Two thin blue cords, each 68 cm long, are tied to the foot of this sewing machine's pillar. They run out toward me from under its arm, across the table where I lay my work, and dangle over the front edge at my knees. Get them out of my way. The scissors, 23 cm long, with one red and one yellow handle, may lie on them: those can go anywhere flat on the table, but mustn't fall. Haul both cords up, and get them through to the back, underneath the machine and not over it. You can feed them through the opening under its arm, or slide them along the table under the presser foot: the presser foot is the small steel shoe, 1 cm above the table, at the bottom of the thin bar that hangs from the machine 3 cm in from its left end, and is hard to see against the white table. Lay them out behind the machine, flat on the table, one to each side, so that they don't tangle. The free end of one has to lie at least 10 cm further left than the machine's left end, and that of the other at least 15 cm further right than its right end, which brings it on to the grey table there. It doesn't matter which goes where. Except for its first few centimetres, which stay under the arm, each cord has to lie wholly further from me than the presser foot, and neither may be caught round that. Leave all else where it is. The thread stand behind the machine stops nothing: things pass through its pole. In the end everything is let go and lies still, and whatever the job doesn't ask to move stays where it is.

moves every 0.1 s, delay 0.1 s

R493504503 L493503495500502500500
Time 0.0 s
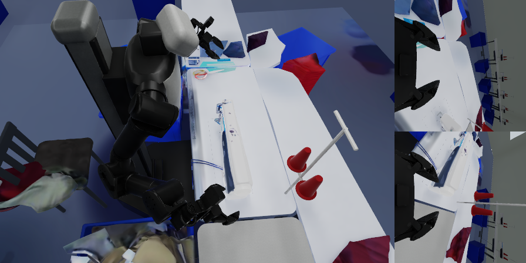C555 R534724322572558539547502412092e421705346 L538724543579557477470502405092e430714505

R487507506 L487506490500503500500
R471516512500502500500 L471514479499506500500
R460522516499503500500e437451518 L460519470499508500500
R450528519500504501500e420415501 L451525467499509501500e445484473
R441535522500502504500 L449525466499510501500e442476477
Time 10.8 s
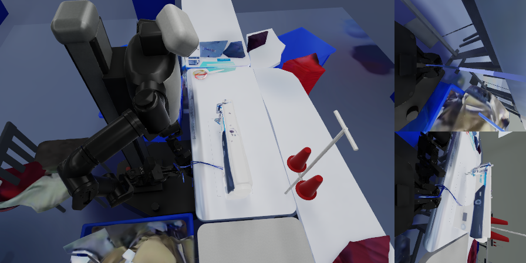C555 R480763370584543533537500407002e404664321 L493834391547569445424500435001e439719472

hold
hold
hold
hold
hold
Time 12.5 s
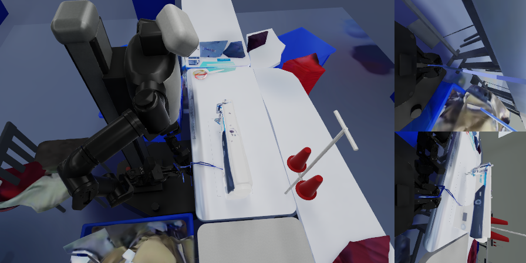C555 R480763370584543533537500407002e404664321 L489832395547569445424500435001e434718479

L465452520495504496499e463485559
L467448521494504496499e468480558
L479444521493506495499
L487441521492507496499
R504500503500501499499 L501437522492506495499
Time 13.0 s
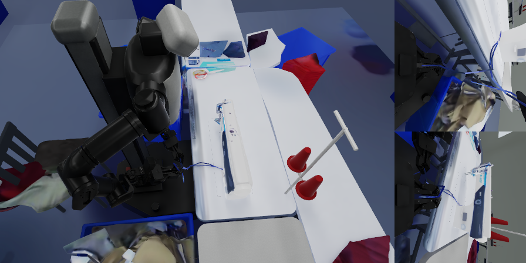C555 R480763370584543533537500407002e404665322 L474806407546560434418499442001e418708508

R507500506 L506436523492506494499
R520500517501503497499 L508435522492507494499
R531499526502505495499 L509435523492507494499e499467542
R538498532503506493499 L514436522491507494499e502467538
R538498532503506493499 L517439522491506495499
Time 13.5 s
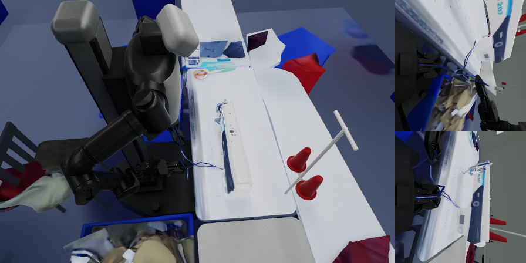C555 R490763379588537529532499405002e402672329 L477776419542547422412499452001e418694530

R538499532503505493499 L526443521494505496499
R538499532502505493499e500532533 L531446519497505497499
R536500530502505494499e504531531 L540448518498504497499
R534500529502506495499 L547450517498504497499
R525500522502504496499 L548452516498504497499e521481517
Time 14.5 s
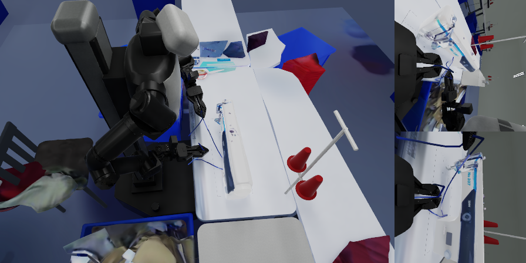C555 R512763399595524521521501402002e406691343 L507739436535539415408500462001e434674550

L501494497
L500495497
L500495498
L500495498
L500496498
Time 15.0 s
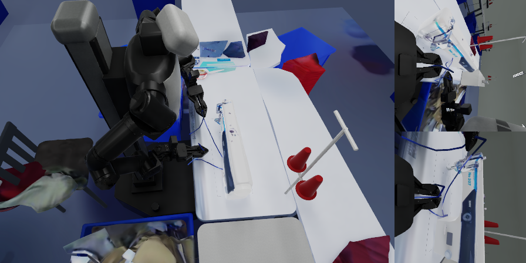C555 R512763399595524521521500402002e406691343 L507738435535538415408500462001e435674550

L500498499
hold
hold
hold
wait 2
L501505507503501501499
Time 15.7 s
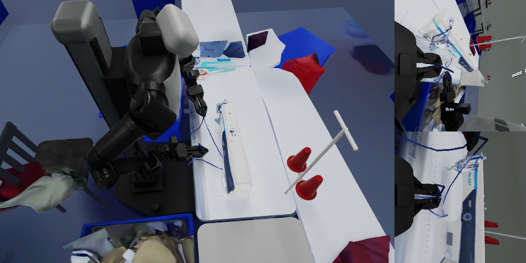C555 R512763399595524521521500402002e406691343 L507738435535538414407500462001e435673551

L503509514505503502499
L507518530510506503499
Re506502491 L510526544514508504499
R501500501e507503490 L515532549517509503499
R503500503 L517534547518509503499
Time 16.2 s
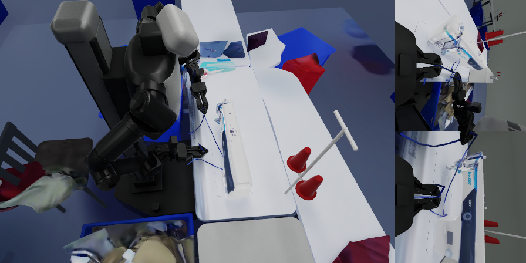C555 R512763399595524521521500402002e408693344 L509748450522555419404499474001e440670553

R523501514500502499499 L521534539516506503499
R543503525500504497499 L523534531515505502499
R555500532501504495499 L521534525514504502499
R554502530501504496499e538536520 L521531522513504502499
R554501528501503496499e543534516 L515523515509503502499
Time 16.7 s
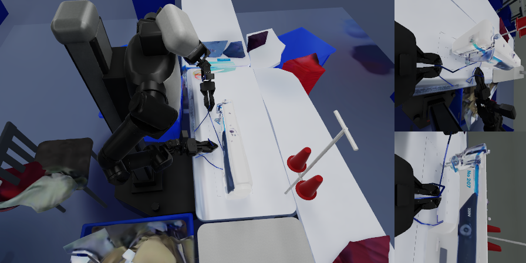C555 R527765408596521516517500401002e415702351 L517763465511574434401501484001e444676550

R553501529501502495499 L511515509506502501499
R550502519500503496499 L504508504503501501540
R547503511500503497499 L501503501501500501540
R545504498500503498499e542516498 L499502501500500500534
R543504490e542513489 L499502500500500500517
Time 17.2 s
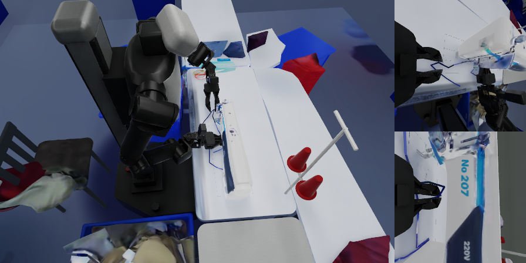C555 R552767418598516512512501401002e433714361 L521768469508579439401500487029e447682548

R540502486498501498499 L499502501500499500506e497504498
R535502485 L500502501
R526503487
R518501490499502499499e524502488
R508501494499501499540e518501488
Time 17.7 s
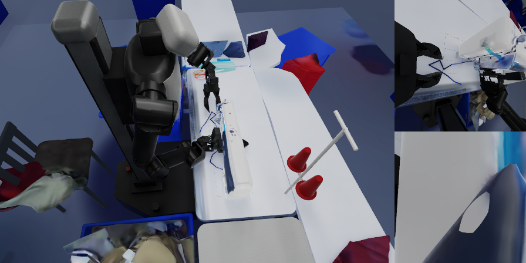C555 R568769411599515508508501400002e447718359 L521769469509579439401500486040e446682547

R504499499499499499540
R500500499499500500534
R500501498499500500516
R500500498499500500505
hold
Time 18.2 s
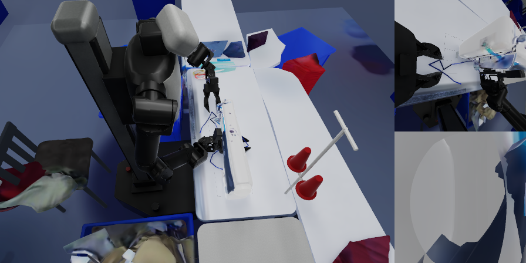C555 R569769412599514509509500400040e450718357 L521769469509579439401500486040e446683547

hold
hold
hold
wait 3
R497503500500500502500 L498499498501501500500
R495505500500500504500 L495498496
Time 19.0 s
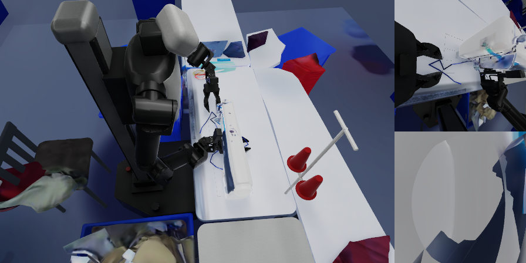C555 R569769411598515509509500400041e450718355 L521769469509579440401500486040e446683547

R488510499500500508500 L490495489502503501500
R482514499499500512500e493495481 L485495486503505501500
R472511497499499513500e488492474 L483493482503506500500
R465504499499497511500 L482493481504505500500
R457501498500496510500 L481492480504505500500
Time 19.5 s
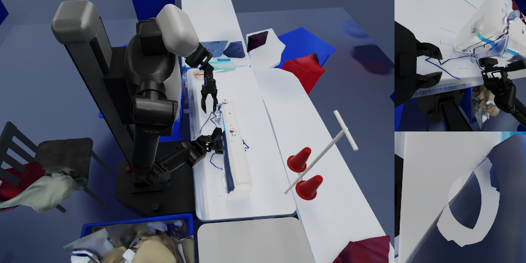C555 R561774410594532509510499400041e446715348 L515767464505583444400500492040e447683547

R454499497500496510500 L481491479503506501500
R448492496501489501500 L482492481503506501500
R443485497503482493500 L484493482503505500500
R439491494502480492500e476469463 L487495485502504500500
R441492494501481492500e480472472 L490496489501503500500
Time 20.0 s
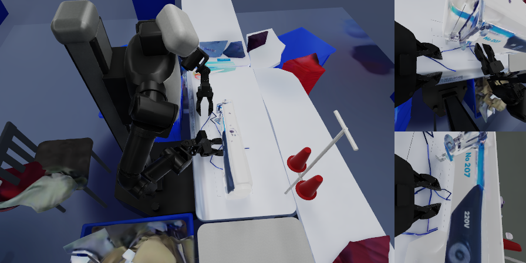C555 R538769409591532528529502404041e435705331 L507764456500586450400500500040e449686545

R457495493500487494500 L495498495
R471499494500491497500 L497499497
R487499498501495498500
R494503498
R498502500
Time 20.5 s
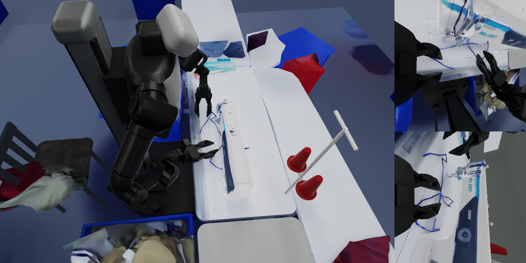C555 R523766407587524544545501411041e431698323 L505763455499587450400500501040e450687545

hold
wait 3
R499491499500497500500
R499482498500493499500
R499462495500485496500
R498448493500479494500
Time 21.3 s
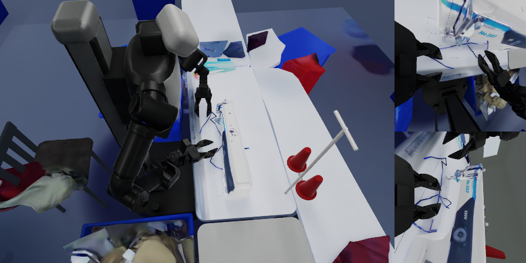C555 R521759407581522554556500417041e437690315 L505763454499587450400500502040e450687545

R499438490500475493500
R498437491500474494500e543442455
R498436491500474493500e552436464
R497435491500474493500
R504445494499474495500
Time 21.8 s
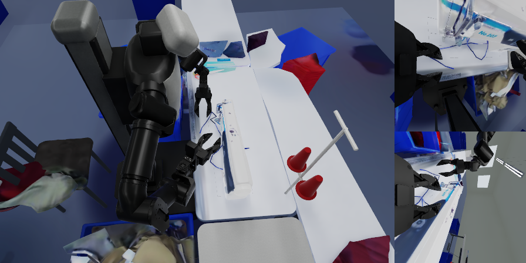C555 R520730402555514582583493445041e457666298 L505763454499587450400500502040e450687545

R511454498498475496500
R530472500489487501500
R547486502481497506500e581410538
R552493508478499508500e564416548
R556499509478500509500
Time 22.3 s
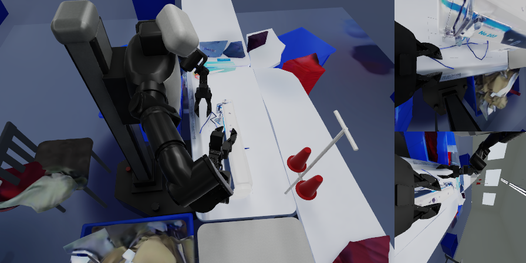C555 R535714401533530589594491468041e494629304 L505763454499587450400500502040e450687545

R559497510479500508500
R560497511479500508500
R555501511479500508500e517462551
R551505512479500507500e516474548
R540513513481505509500
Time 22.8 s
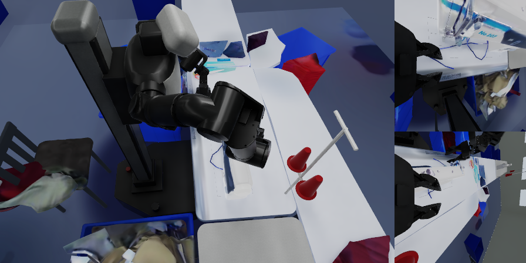C555 R564717404527567569595495468041e510602331 L505763454499587450400500502040e450687545

R529522513481511512500
R511536511481516515500
R504541512482517514500
R497547511482518515500e526525540
R496549511482518515500e528537535
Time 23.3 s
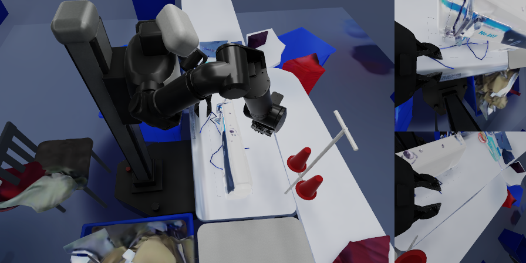C555 R575732406521591534583502444041e520600359 L505763454499587450400500502040e450687545

R493549516485520514500
R492551515486521513500
R489551511489522512500e522557525
R489550509491524510500e519561508
R488538508496519508500
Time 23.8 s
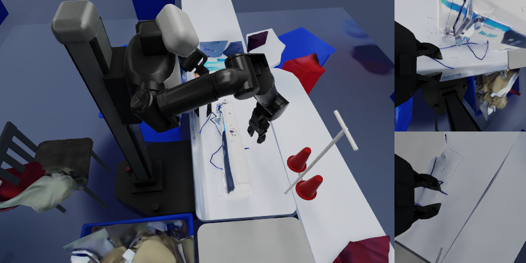C555 R572756410506600504555500416041e531621376 L505763454499587450400500502040e450687545

R490526508498512506500
R496512503498506503500
R498505501e502511494
Re502506491
R498501502
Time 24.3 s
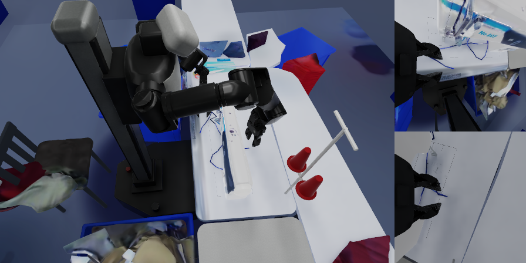C555 R569764412500600499541499409041e534634377 L505763454499587450400500502040e450687544

R498501502
hold
hold
R498506501500501501496 L500503497501501500500
R497511501499502502500 L499507494
R494521500499503504485 L495515487501503501490
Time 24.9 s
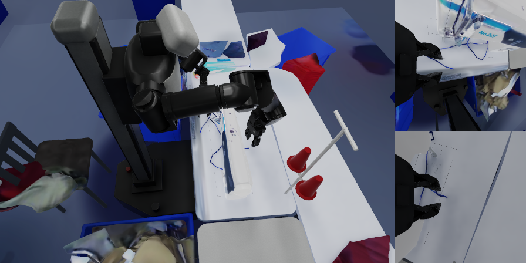C555 R568766412498600499540500408039e535638376 L505764453499587451400500503040e451689543

R492528500498504505487e502540494 L494522483502505501490
R493528499499503503487e501540489 L493525479502505501485
R495525504502502502492 L493525480501504501490
R498516502501501500494 L494521485501502501491
R499510500 L497518490500501501494
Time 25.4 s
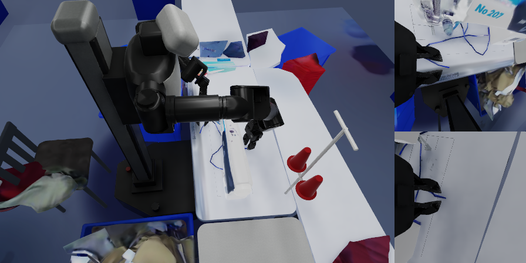C555 R566777412494600498536500407023e535650375 L504774445496588453400500509026e454696537

R499505500e499515489 L499512494500500500495
R500502499e499516487 L500509497
R499501503 L499504498
R500500503 L499502500
hold
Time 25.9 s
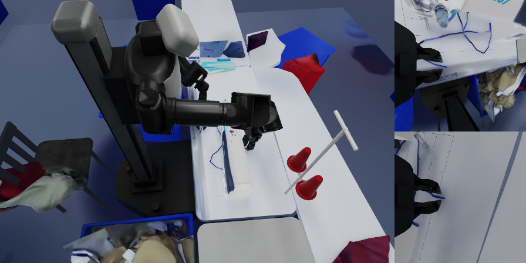C555 R566779412494600498536500407021e535654372 L503778443496588453400500509020e455699534

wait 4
R500501500 L500502500
hold
hold
hold
R499507500 L500506496
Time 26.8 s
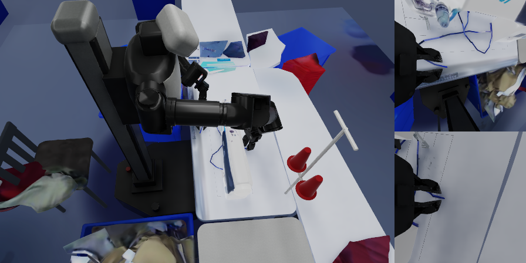C555 R566779412494600498536500407021e535654372 L503779443496589454400500509020e455699534

R499508500 L500507496
R498507501 L499506497
R498506501 L498505501
R498504500500500500479 L497505502501500501479
R498503500500500500479 L497505503501500501479
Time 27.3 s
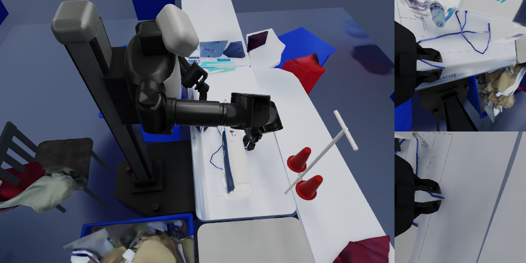C555 R566780412494600498536500407019e535655372 L504779441496588453400501510018e455700533

R498501501500500500485 L497503504501499501485
R497501502 L498502504
R497501502 L498502504
R497501502 L498502504
R497501502 L499502504
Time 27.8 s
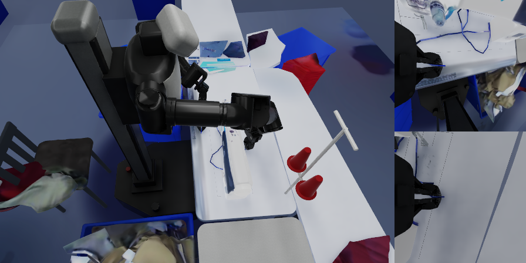C555 R566780411495600497536499407003e535655372 L503779441496588453400501509002e455700533

R497501502 L499503504
R497502502 L499503503
R497502502 L499504503
R500500500 L500500500500500500498
hold
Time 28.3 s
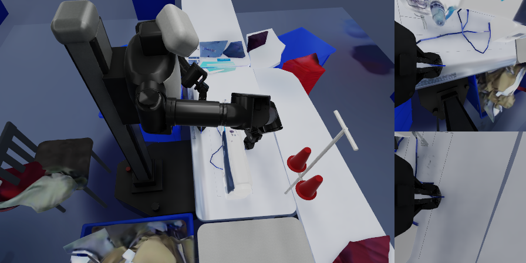C555 R566780411495600497536499407003e535655372 L503779441496588453400501509002e455700533

L500499501
L500500501
L500500501
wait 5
R503493497500497499498 L500494503
R506486493500495498498 L500488507
R514468486501489497498 L502475515
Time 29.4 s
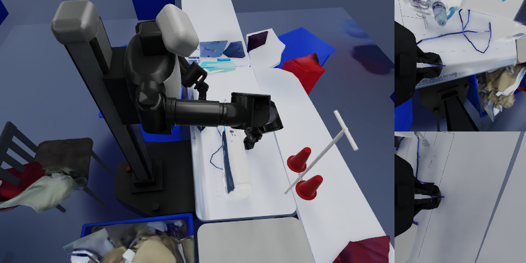C555 R566779411495600497539499408003e535653371 L503778442496588453400500509002e454698535

R520456481502484497498e502471473 L502467522
R523454472502482496498e500470467 L507474537499487499498
R520459469503481496498 L509485548498475498498
R513470456501478498498 L508494560499469499498
R511478447499477499498 L508495562499469499498
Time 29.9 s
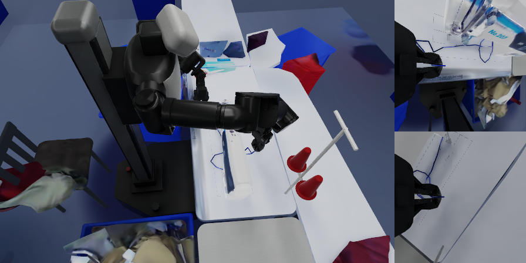C555 R574761397500600499566499425003e535640359 L504768458507587451401500486002e444686545

R507485440497477499498 L510497563499469499498e456462512
R506487439497476499498 L510498563499469499498e450475500
R506489439497480499498 L513503561499470499498
R505490438496485499498 L516506560500472499498
R504492438496493498498e483493464 L521510551500477499498
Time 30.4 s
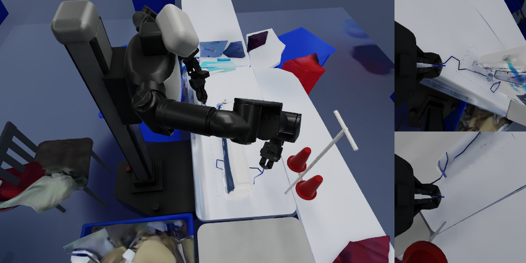C555 R579755367503600494590495456003e530630342 L509768487532585459421500439002e424673548

R504494438495499496498e483498465 L525514545500482500498
R504496438495501496498 L530516541500484499498
R504496440495500496499 L532516538500484499498e506526488
R504496438495503495499 L536513530500484500498e514531487
R502497438495505495499 L544509523499485500498
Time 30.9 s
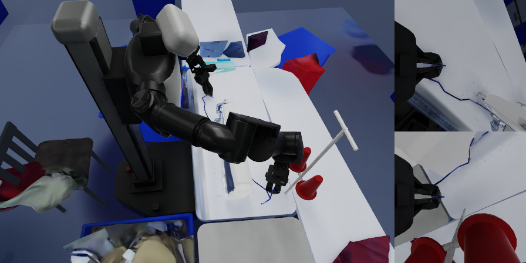C555 R581753332510598484590484460002e520629325 L523776510543586472447500415002e424684541

R502498438498514491499 L555502515499486498498
R503498437500522487499e470515462 L559499512500487498498
R501499436501525486499e467519462 L562497505500487499498
R501500440502524485499 L562497503499487500498e553534475
R504503448501522487499 L563496498499488500498
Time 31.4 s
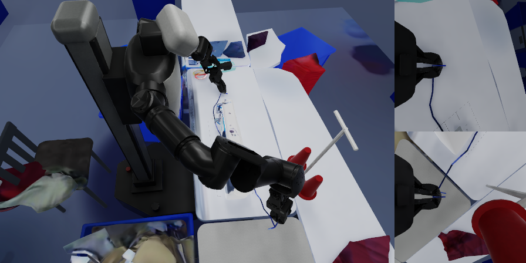C555 R582752304522595478570469436002e510634312 L547778517548586483466501406002e440697535

R507508460502520489499 L563497497499488500498
R515514480503514492499 L562497496500488500498
R518520491504511494499 L559497496500487500498
R521523498504509495499 L554497494499490500498
R521524498503509495499 L548498495499493500498
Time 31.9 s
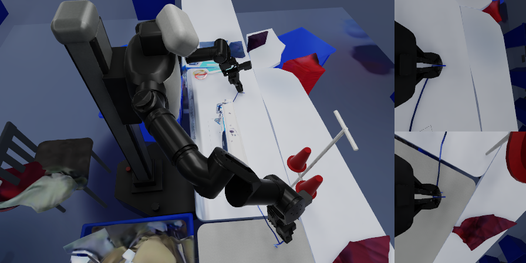C555 R588759290530592475544464418002e508642310 L575778518550587494488501401002e467706521

R520524497503509495499 L540499498500495500498
R520524498504509495499 L536499498500496500498
R518523497503509495499 L525499498500497500498
R518523498503509495499 L518498498500498499498
R513517499502506497499 L509499498
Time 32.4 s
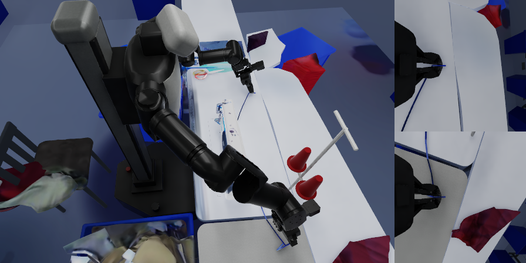C555 R598770289534591476527466410002e516652317 L591778518549587498496500400002e484703514

R508511499502504498499 L505499498
R505504499 L503498498
R503501500 L502498498
R502499501 L502498498
R502499502 L502499498
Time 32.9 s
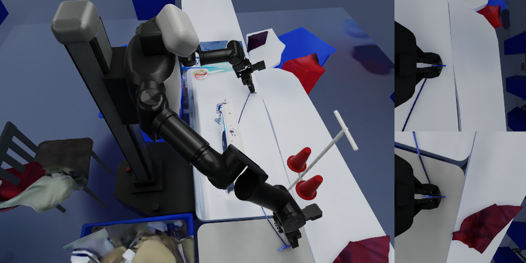C555 R601774288535591476522467408002e518658322 L592778518550587498497500400002e485702513

R502499502 L502499498
R502499502 L501499499
hold
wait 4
R500500500500500500514 L500500500500500500514
R500500500500500500507 L500500500500500500507
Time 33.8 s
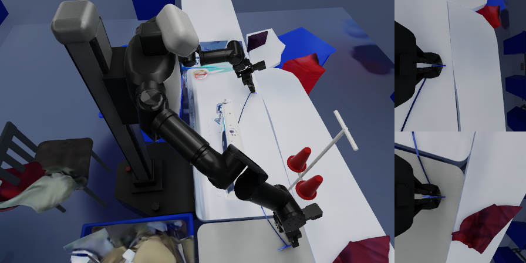C555 R601774289535591476522468408004e518658322 L593777518550587498497500400003e485702513

R500500500500500500505 L500500500500500500505
hold
hold
hold
R500500500500500500521 L500500500500500500520
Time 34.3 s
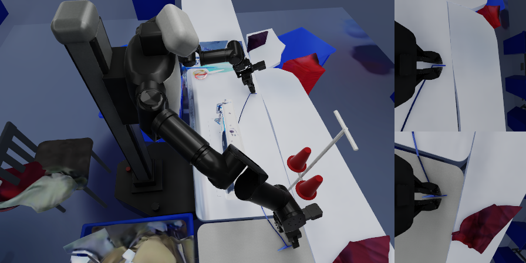C555 R601774289535591476522468408009e518658322 L593777518550587498497500400008e485702513

R500500500500500500521 L500500500500500500520
R500500500500500500516 L500500500500500500516
R500500500500500500506 L500500500500500500507
hold
hold
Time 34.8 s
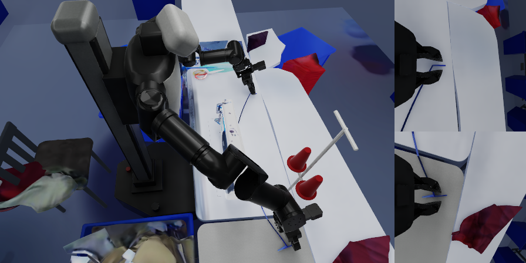C555 R601774289535591476522468408028e518658321 L593777518550587498497500400027e485702514

hold
hold
R491487495500500500522 L496490500499508498518
R482475490500500500522 L492480500498516497518
R472460481499501500537 L487469505498523495528
R468454482500500500526 L484464504498527493520
